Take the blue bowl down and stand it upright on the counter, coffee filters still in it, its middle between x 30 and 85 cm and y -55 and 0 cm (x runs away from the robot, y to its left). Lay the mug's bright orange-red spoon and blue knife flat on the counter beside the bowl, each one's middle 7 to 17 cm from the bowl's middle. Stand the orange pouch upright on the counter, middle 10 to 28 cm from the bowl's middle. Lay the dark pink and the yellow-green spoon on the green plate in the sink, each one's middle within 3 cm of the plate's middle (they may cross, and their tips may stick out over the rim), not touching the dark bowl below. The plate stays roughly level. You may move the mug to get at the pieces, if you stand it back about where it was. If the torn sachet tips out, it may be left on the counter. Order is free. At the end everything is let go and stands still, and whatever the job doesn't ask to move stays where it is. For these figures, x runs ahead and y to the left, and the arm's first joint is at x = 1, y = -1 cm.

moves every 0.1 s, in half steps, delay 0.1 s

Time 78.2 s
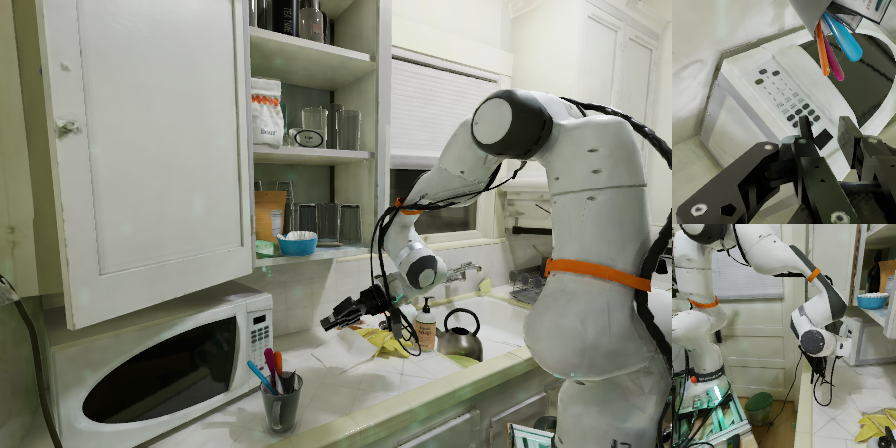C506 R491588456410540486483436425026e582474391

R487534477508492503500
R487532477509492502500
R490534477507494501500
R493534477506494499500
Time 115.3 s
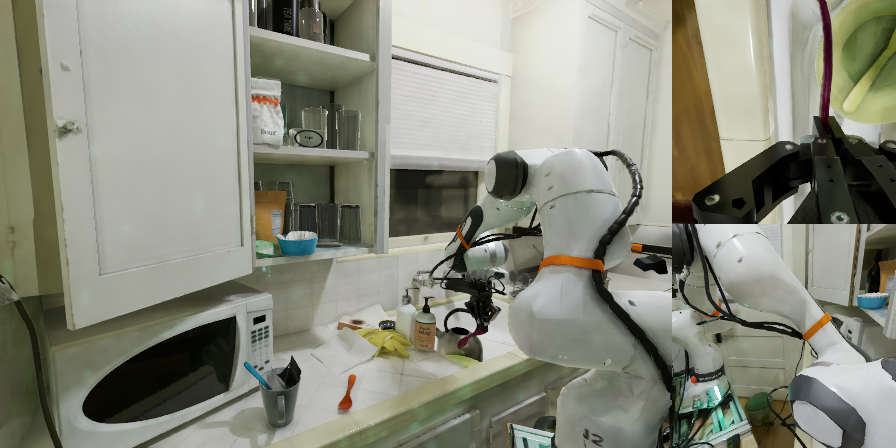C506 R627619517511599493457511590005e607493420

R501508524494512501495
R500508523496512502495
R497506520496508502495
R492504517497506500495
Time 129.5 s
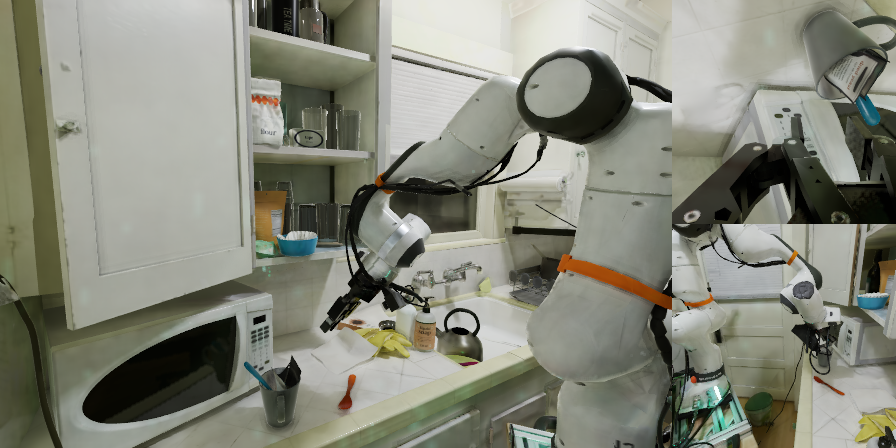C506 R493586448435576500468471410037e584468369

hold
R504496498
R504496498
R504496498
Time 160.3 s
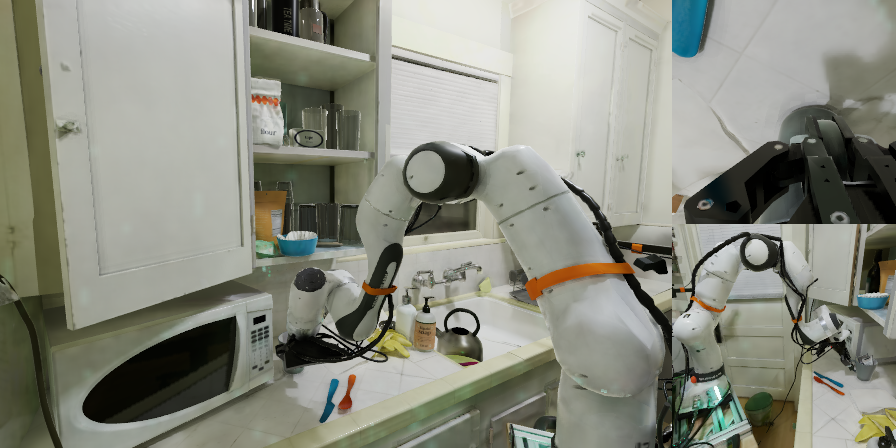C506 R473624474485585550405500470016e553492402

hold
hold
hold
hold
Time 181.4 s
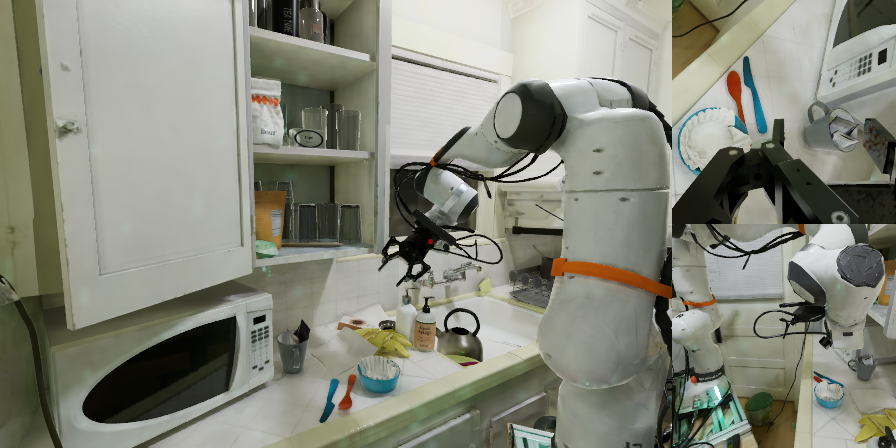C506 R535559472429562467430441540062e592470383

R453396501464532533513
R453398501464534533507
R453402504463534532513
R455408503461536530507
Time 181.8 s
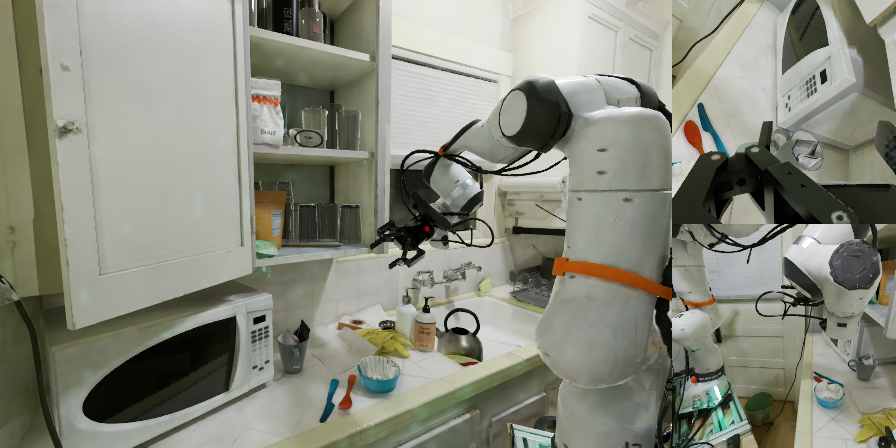C506 R528544472417546468445442560077e594470382

R455414505461536528510
R457418507461538528505
R454424510460538525500
R450430515460540522500
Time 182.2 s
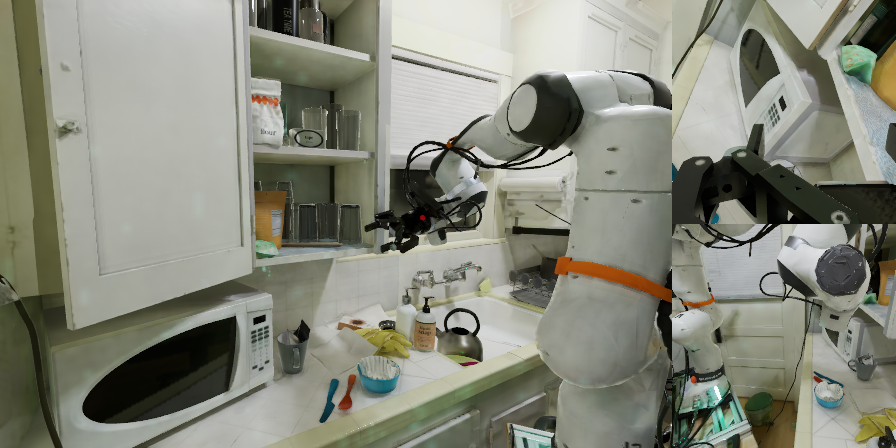C506 R522532473408530475463451579088e596469379

R447440522461542518500
R446448526460544515500
R447454529460544512500
R448458533459544511500
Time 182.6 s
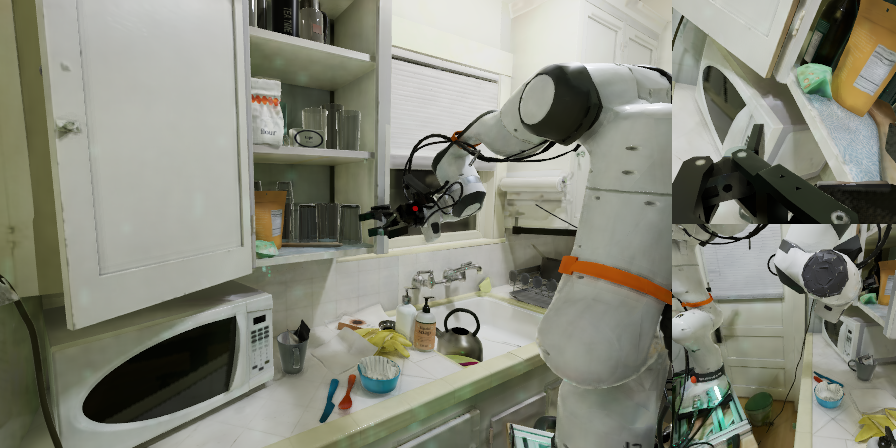C506 R516523476403518487481466592088e597468374

R446460536459544511500
R442462538457544512500
R430470537461540510500
R422480535465536508500
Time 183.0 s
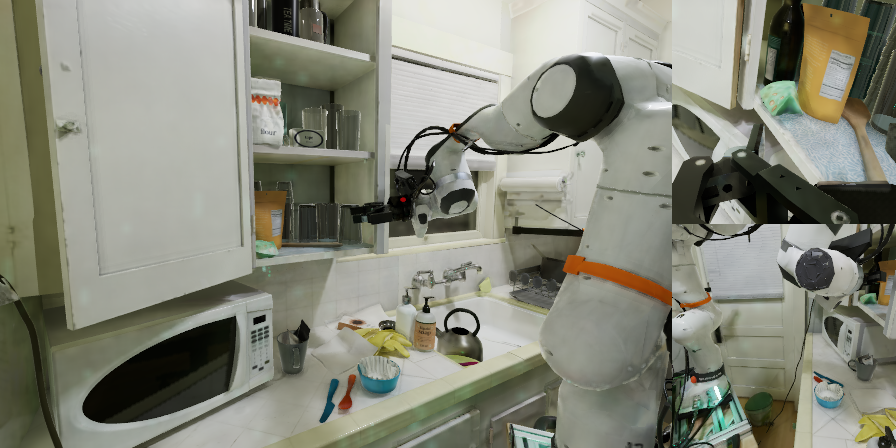C506 R508517481401513500497482598088e598468371

R424488532471532505500
R429498529479524504500
R441502527488518503500
R449506529493514502500
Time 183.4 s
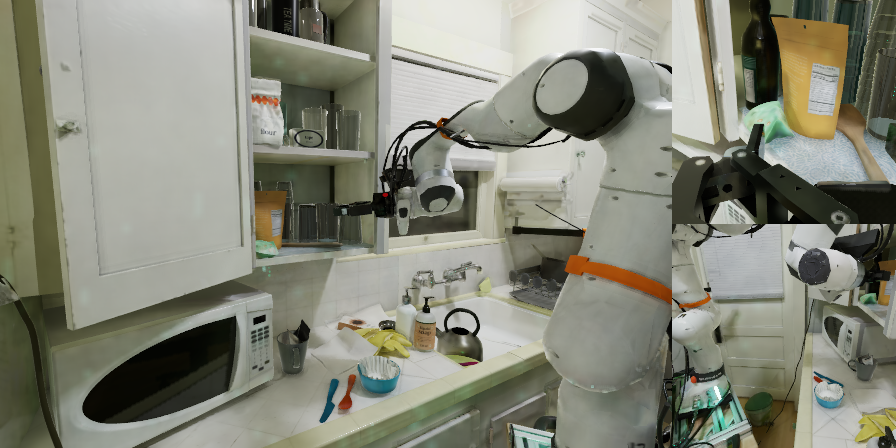C506 R496514483401511511510497599088e597468370

R457512532494512501500
R463514532496510499500
R465514531497510500500
R469512529497510500500
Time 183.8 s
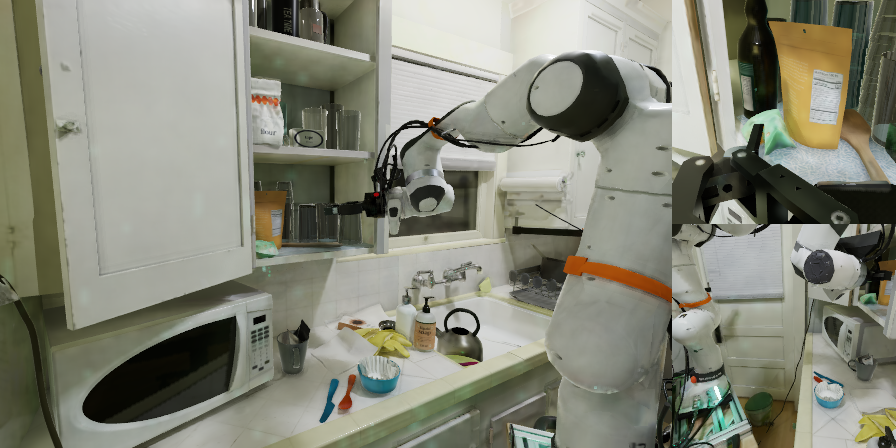C506 R490514484401510511511499599088e595468371

R472512529497510500500
R473512527498510499500
R472512526498512499500
R477510526497512500500
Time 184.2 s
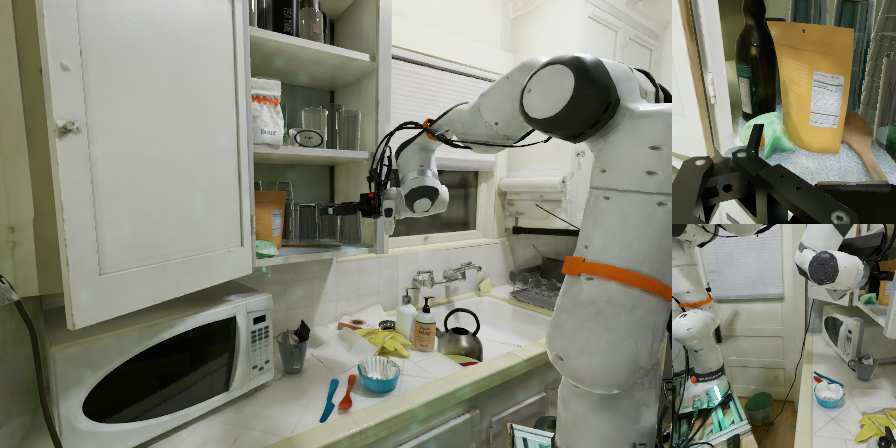C506 R487514485401510511511499599088e593468373

R481510524497510500500
R487510523497510500500
R491510524498510499500
R493510522497510500500
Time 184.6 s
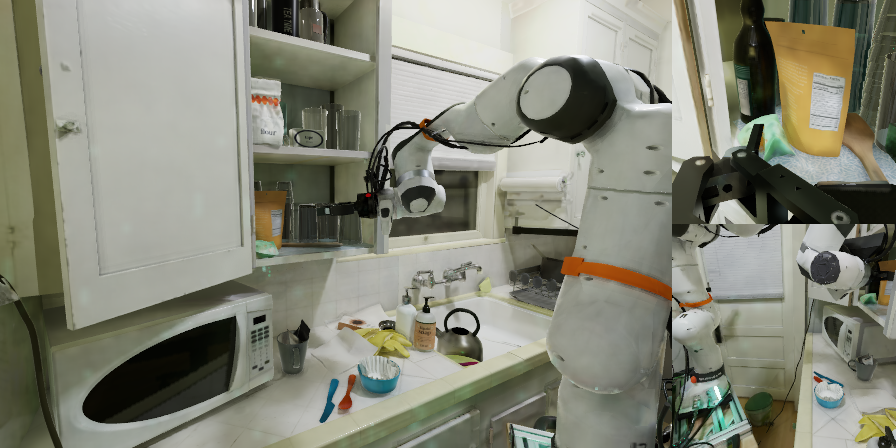C506 R486514485401510512512499599088e592468374

R493510522497510500500
R492510517498508499500
R494508511
R498504506
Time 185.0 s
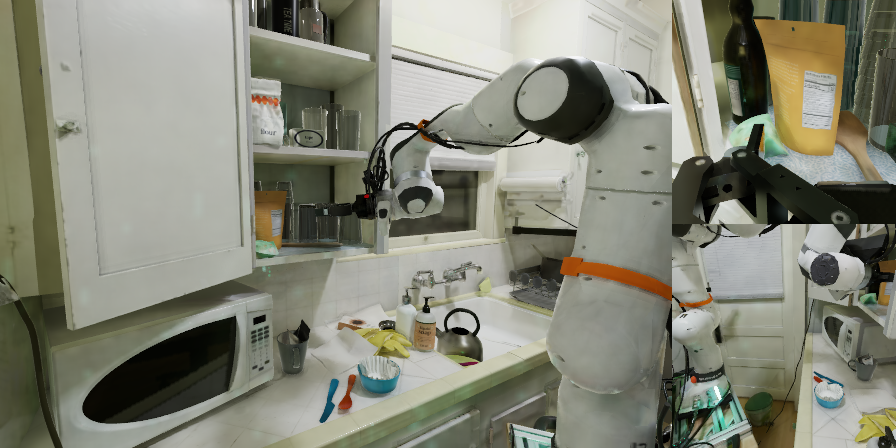C506 R485515487402511515515501599088e591468374

hold
R503498502
R504498501
hold
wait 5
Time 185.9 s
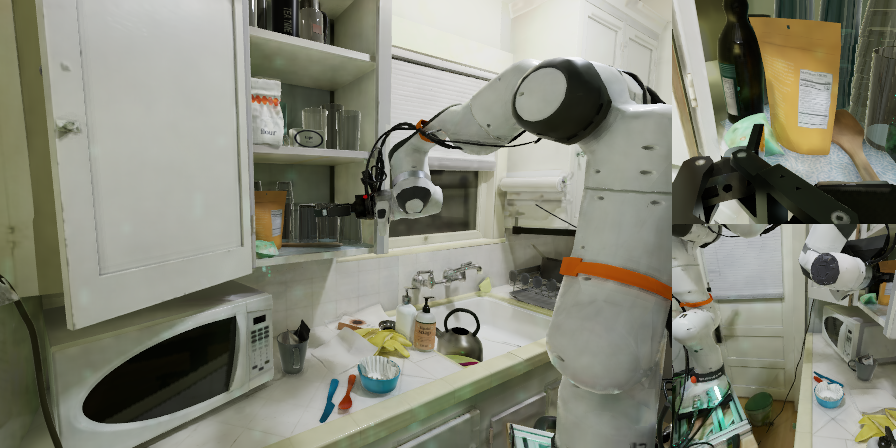C506 R484515488402511516516500599088e591468374

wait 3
R486502499
R470502502
R441506507
R416510513
R414514519
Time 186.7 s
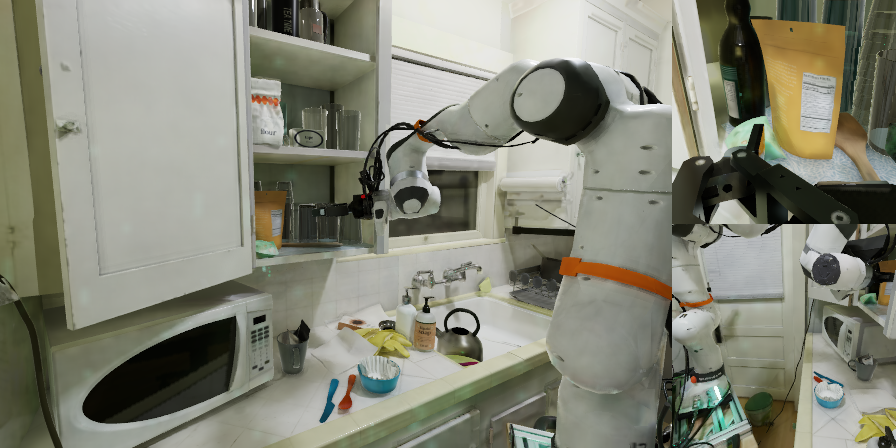C506 R481515488402510516516500599088e589469375

R403516523
R401516526
R411512527
R407512528
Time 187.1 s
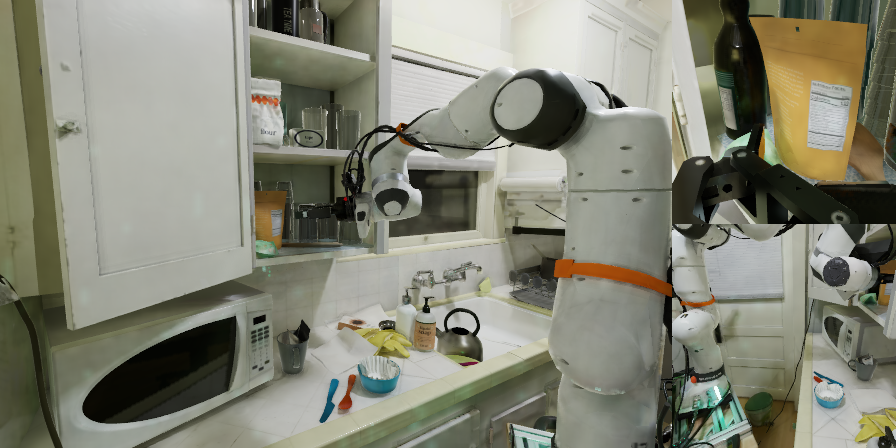C506 R469517489402510515515500599088e583470380

R404512529
R419510525
R429508523
R441506520
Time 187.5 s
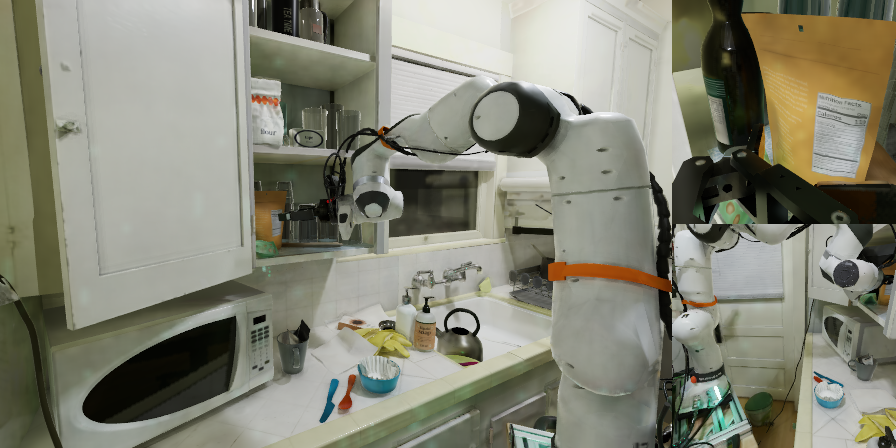C506 R459518491402511515515500599088e577473385

R448504521
R450502519
R460502515
R470502512
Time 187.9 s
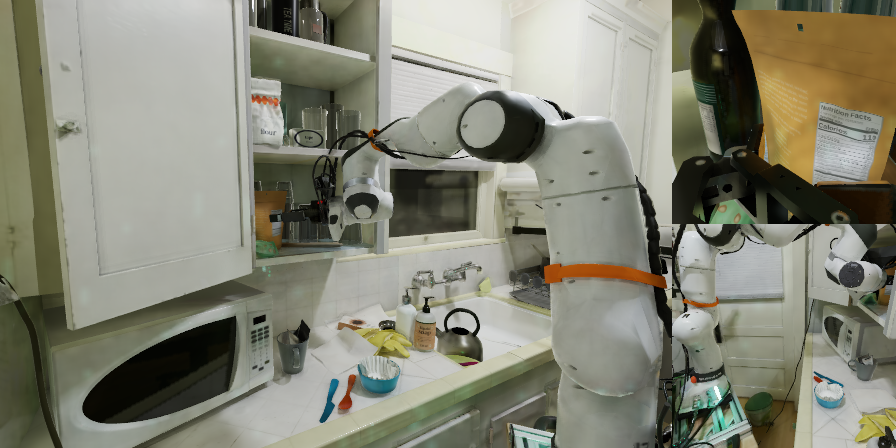C506 R452519493402511515515500599088e573475388

R478502508499502502460
R485500506499502502460
R486500505500502500460
R488498503500502500460
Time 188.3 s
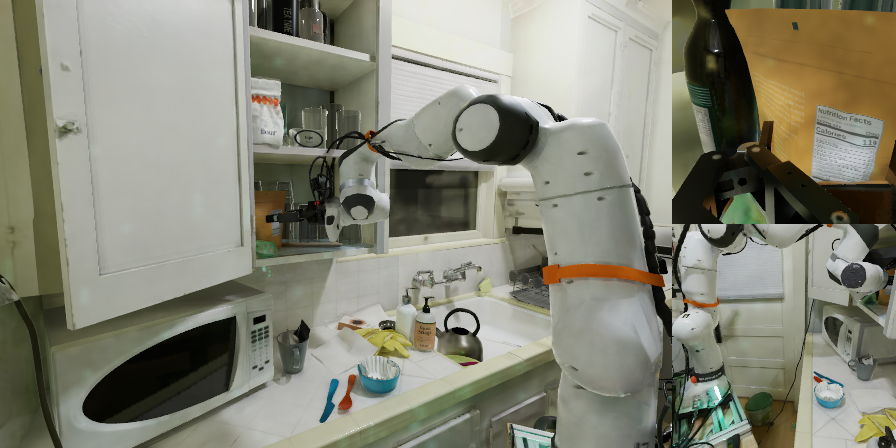C506 R450520494402510515515500599071e572476389

R488500503500502500460
R492500501500502500460
R496502502498502499460
R500502503498500499461
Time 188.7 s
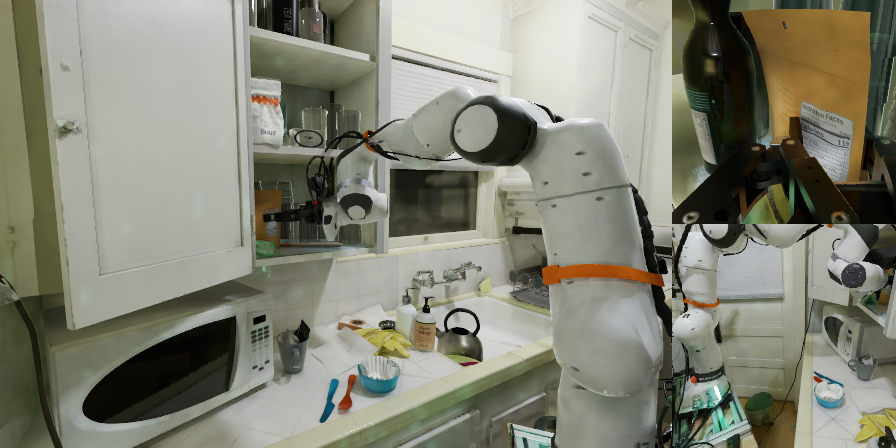C506 R448519494402510516516500599035e571476389

R502500504500500500470
R503500502500500500479
R503500502500500500484
R504500501500500500486
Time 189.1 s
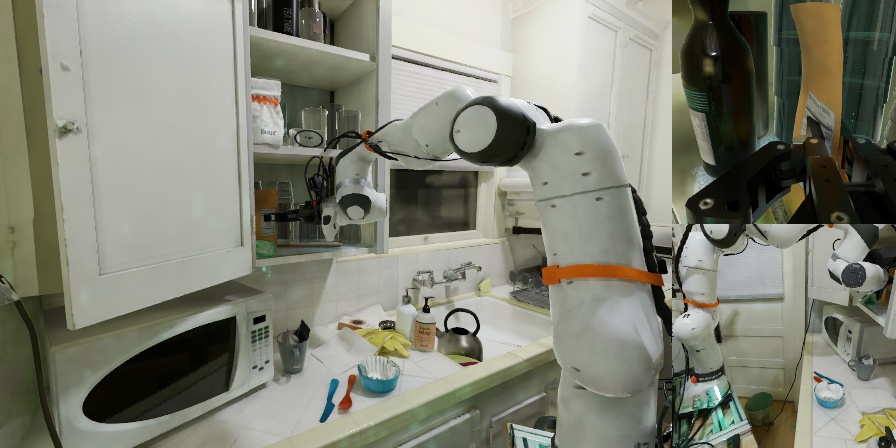C506 R448519494402510516516500599013e571476389

R504500501500500500487
R504500501500500500488
hold
hold
hold
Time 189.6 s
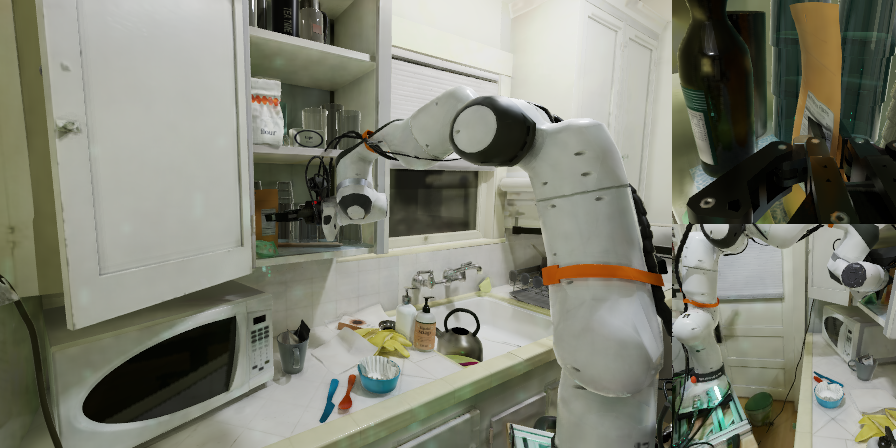C506 R449519494402510516516500599012e571476389

hold
R500492497
R500484497
R500464497
R500444497
R501448496
R502462494
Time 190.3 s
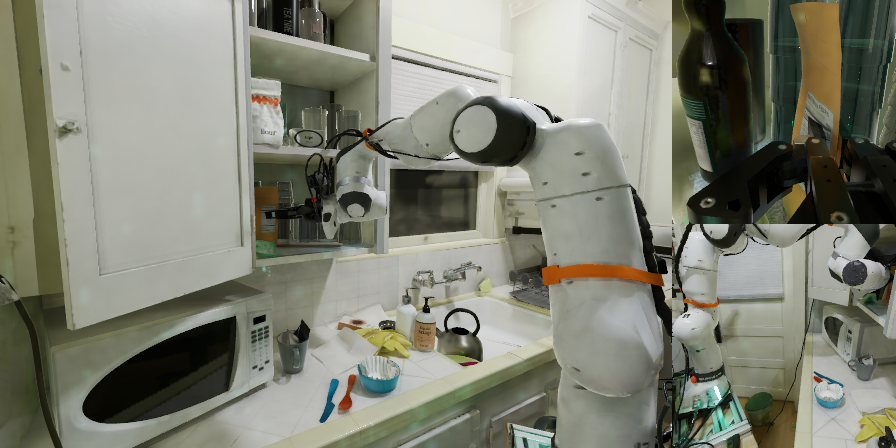C506 R448517495402510516516500599012e571476389

R503478492
R502488491
R502492491
R502492491
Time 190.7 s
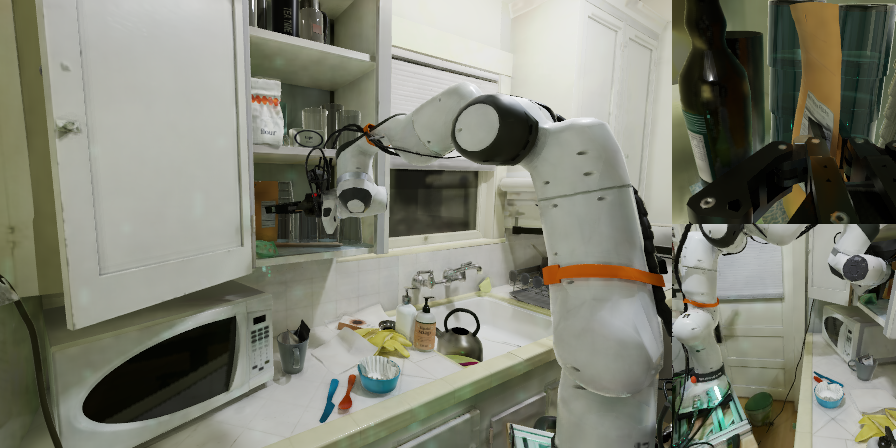C506 R448514495402509517517500599012e571476389

R502490491
R501492493
R499494494
R498500496
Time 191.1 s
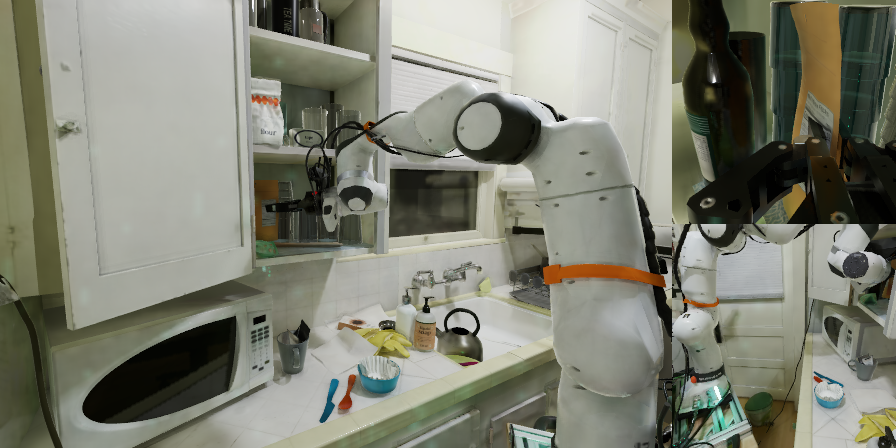C506 R449512495402510516516500599012e572475388

hold
R500504500
R500504500
R500504500
R500504500
R500504500
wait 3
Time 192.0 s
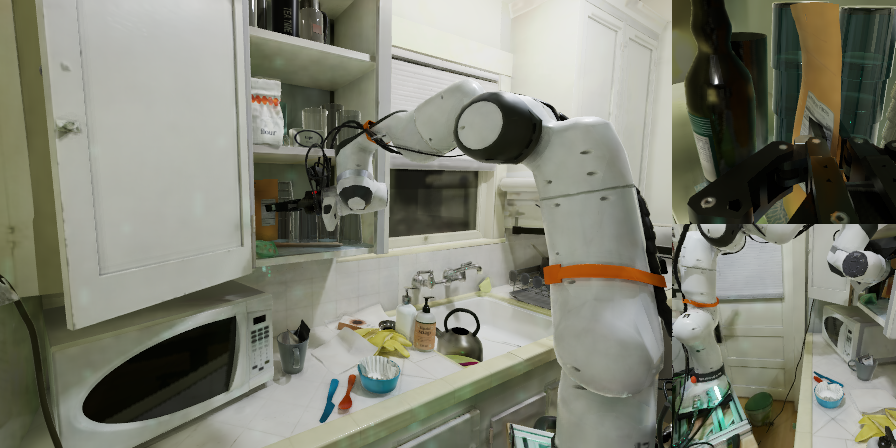C506 R449512494402510516516500599011e572475388

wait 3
R517500495
R531500489
R560498481
R586494471
R598490465
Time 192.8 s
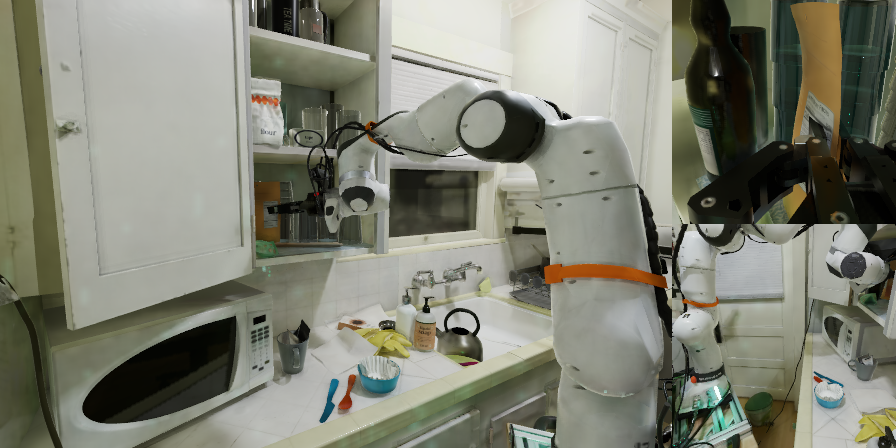C506 R452514494402512517517501599011e574474387

R606486456
R609486448503496502490
R603490446502494504490
R604490445502494504490
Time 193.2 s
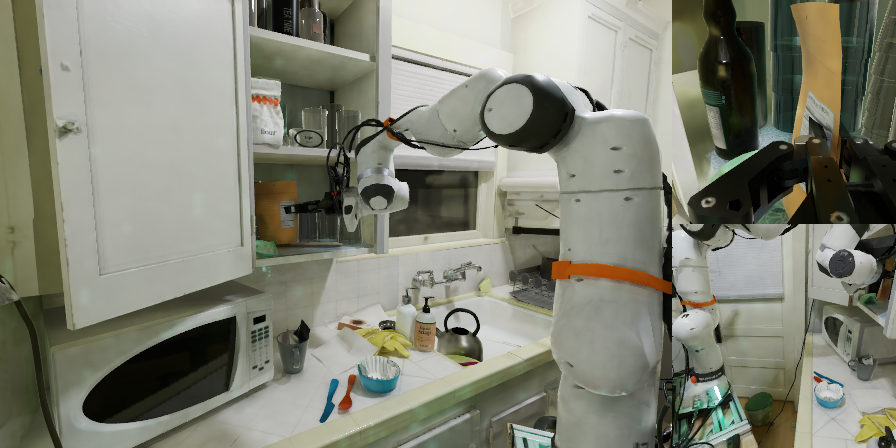C506 R465514491402512518518501598011e581471381

R604492445503494505490
R602492448503494505490
R602496448503488505490
R602500445506484505490
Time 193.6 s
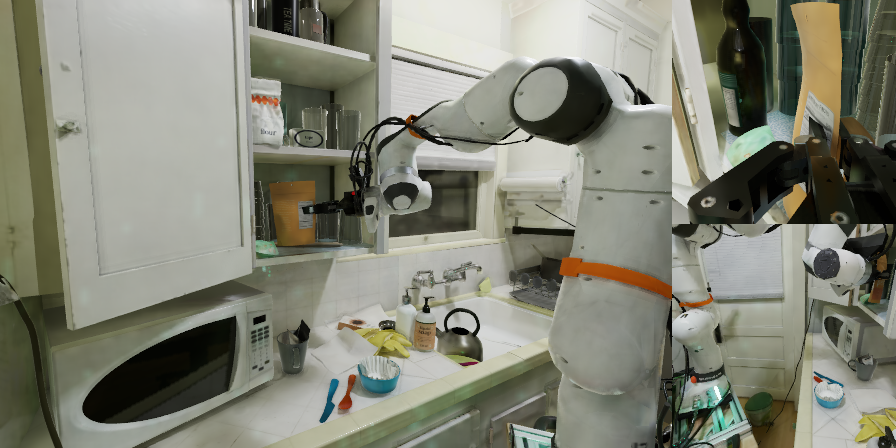C506 R478514486402513517518501598011e590468374

R602504448506482505490
R598516452505478507490
R596526456505476507490
R594534462507474508490
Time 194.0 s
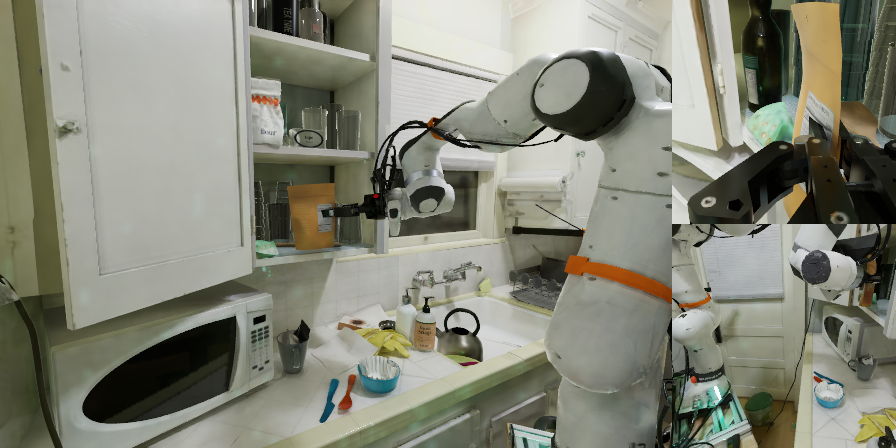C506 R492516481401513510510500599011e596468370

R573528468505480507490
R568532477505484507490
R564540484505486507490
R568550487505486507490
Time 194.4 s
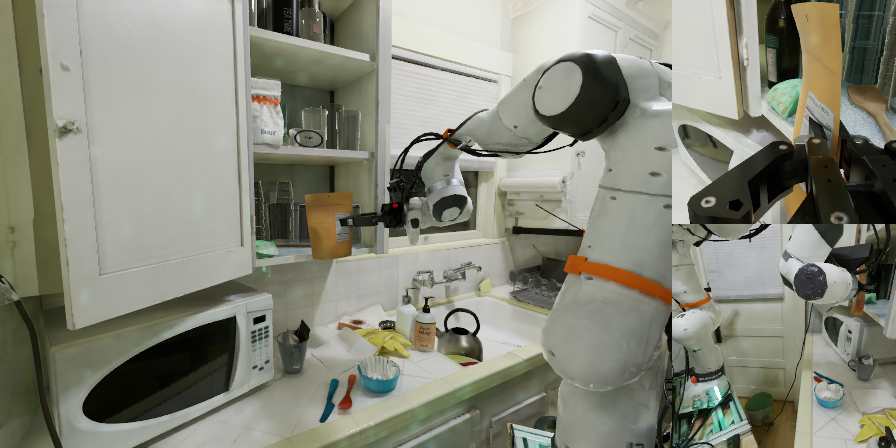C506 R504522478401512502502499600011e598468370

R559544493505488507490
R561548497505490507490
R562550498505490507490
R568554497505490507490
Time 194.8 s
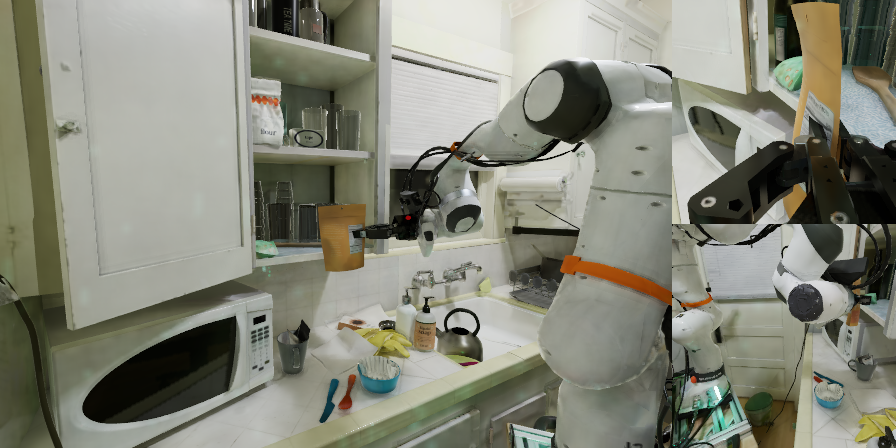C506 R512530478401512499498498600011e597468373

R557544499505492507490
R558546500505494507490
R561548500505494507490
R567554499505494507490
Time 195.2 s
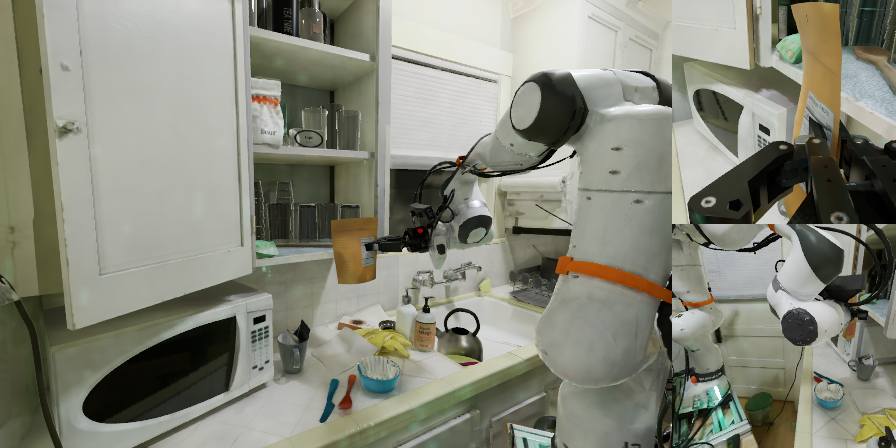C506 R521540478401512497496498600011e596469379

R558542500504494508490
R560544501504494508490
R560548501505494507490
R566554503507494508490
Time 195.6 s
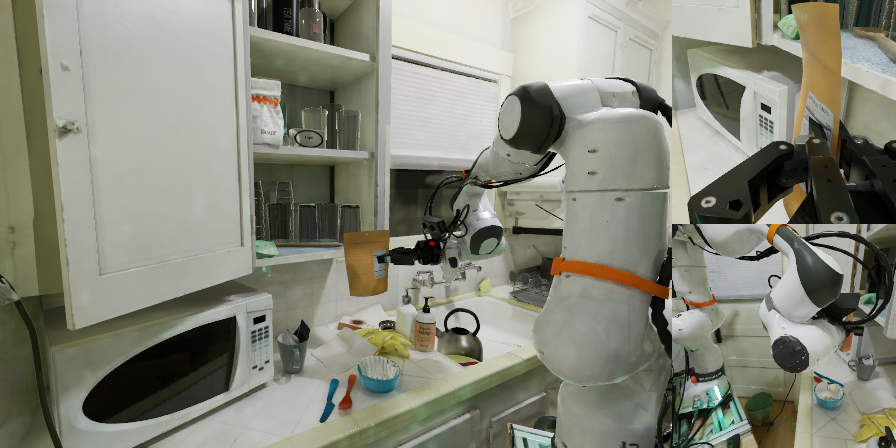C506 R530549479401512496495497600011e594470385

R556542506507494508490
R559544508507494508490
R560546511505494507490
R566552513505494507490
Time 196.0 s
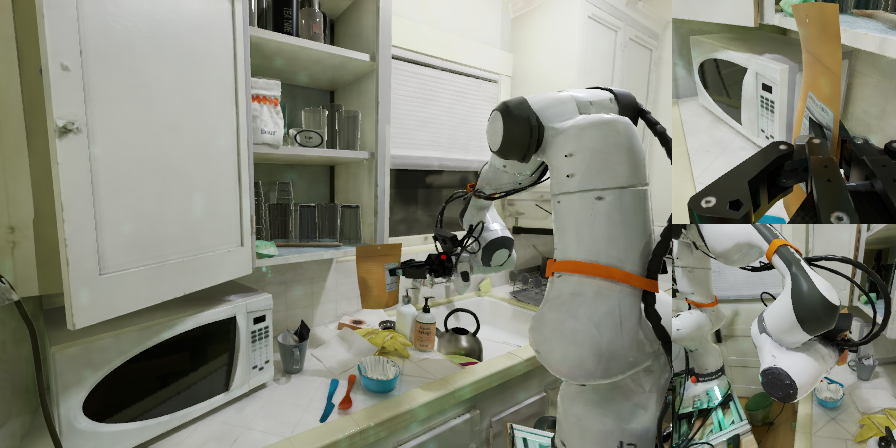C506 R538558479401511496495497600011e593473392

R557542512505494507490
R559546513507496508490
R560548514507496508490
R566554513508496506490
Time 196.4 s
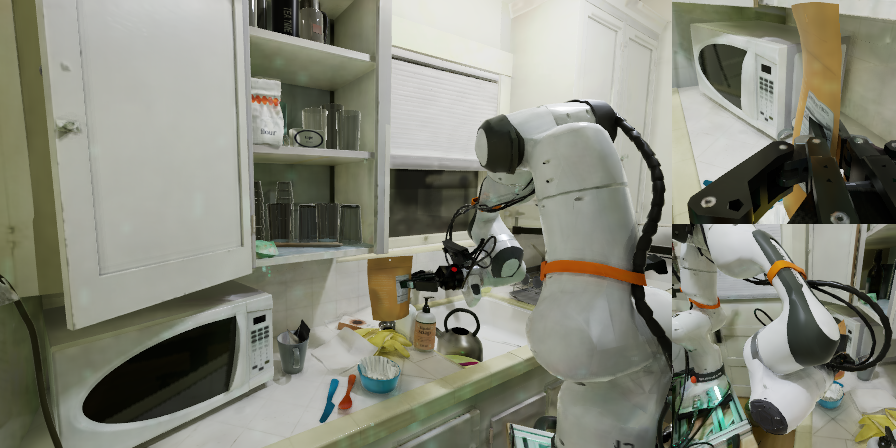C506 R545566480401511496495497600011e592476399

R557542512508496506490
R559544513507496508490
R559546516507496508490
R565554518507498508490
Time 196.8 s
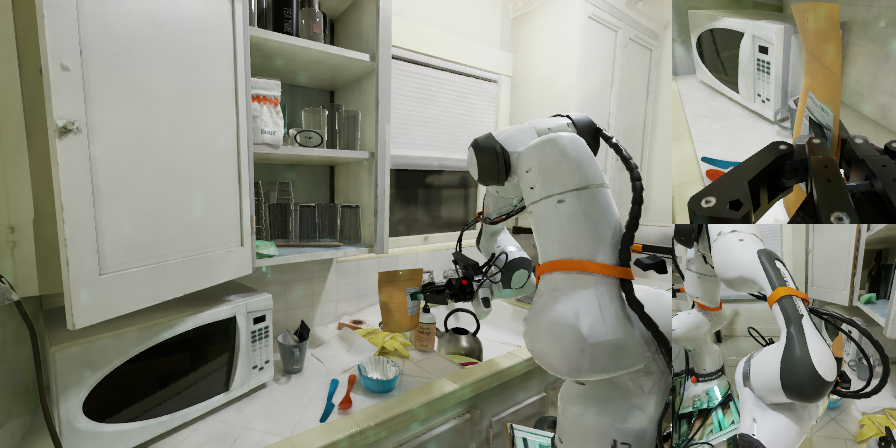C506 R554577481401511497497496600011e592482408

R556544516507498508490
R554550515507498508490
R553554516508498509490
R555560518508498509490
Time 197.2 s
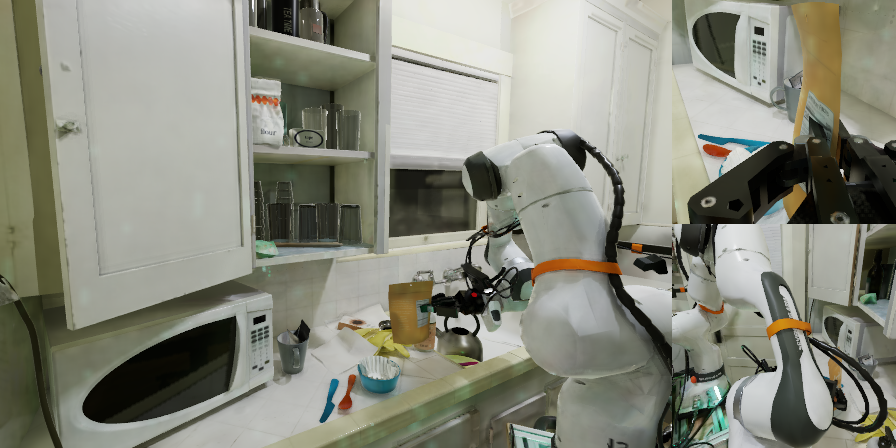C506 R562586483401511499498495600011e593489417

R543546516508498509490
R532550515508498509490
R519548512508498509490
R511546511507498511490
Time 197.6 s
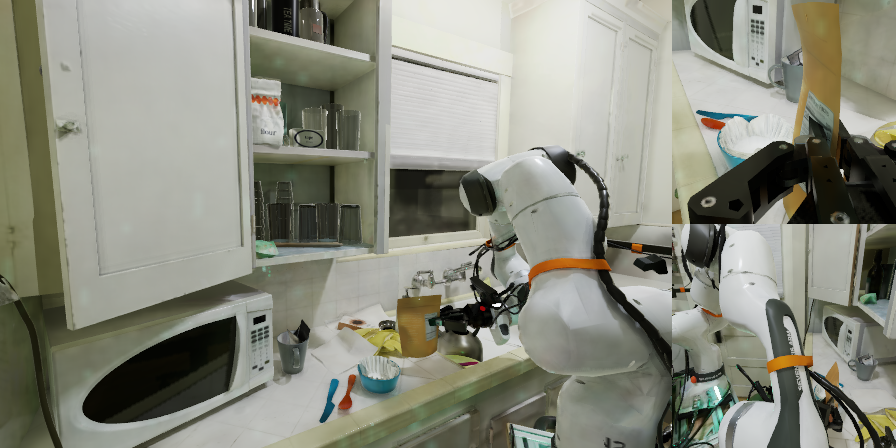C506 R568597484401512499499494600011e594496424

R507532513507498511490
R506524515507498511490
R506516518507500511490
R506510518509502512490
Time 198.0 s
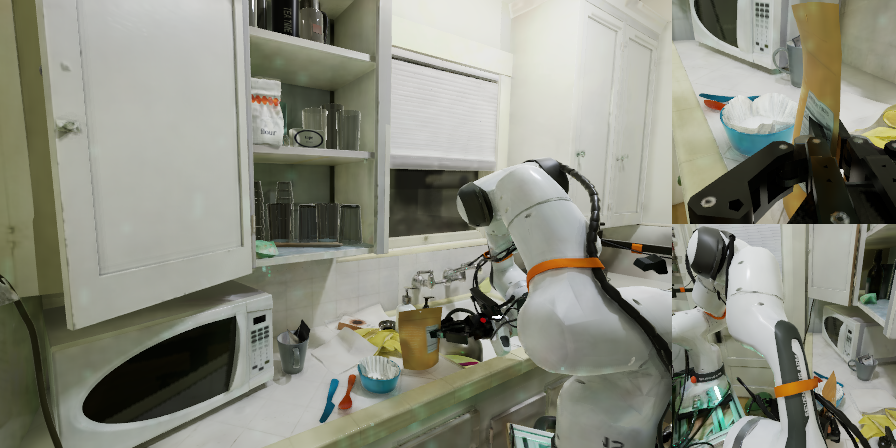C506 R569606483401512497497495600011e595502428

R505504517509502512490
R505500517507502513490
R504498518507502513490
R504498518507504513490
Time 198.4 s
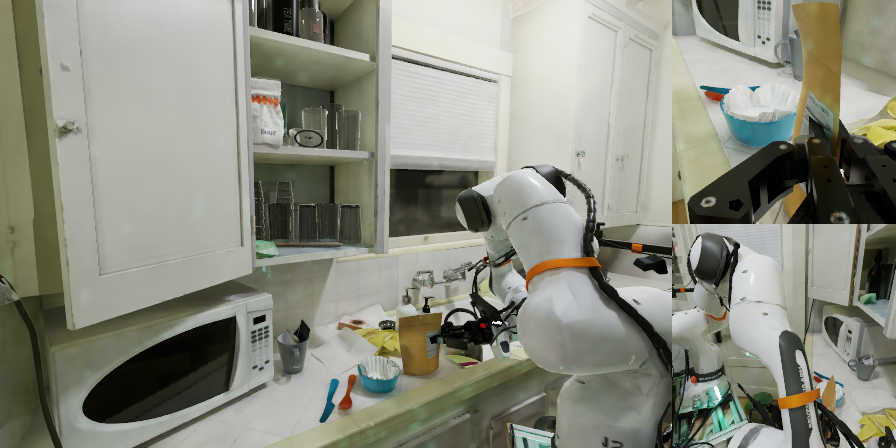C506 R569609483401512497496495600011e595505430

R504500518507504511490
R505498517507504511490
R505498517508504509490
R505498517508504509490
